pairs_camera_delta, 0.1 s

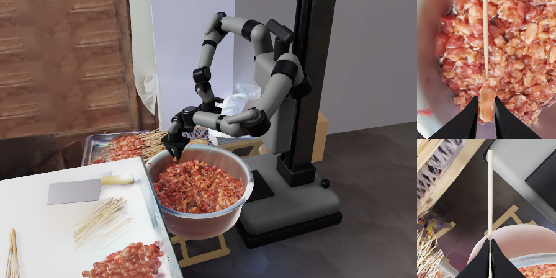R 2 -62 2112, 0 83 56, 87 27 -40, 2. L -133 74 1916, 1 83 56, 86 28 -42, 16. Camera 1601, 0 -83 -56

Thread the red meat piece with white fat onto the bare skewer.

R: position x=+0 y=+0 z=+0 grip=-2 | L: position x=+3 y=-2 z=+1 rotation rx=+0.0 ry=+0.1 rz=+0.3 grip=-2
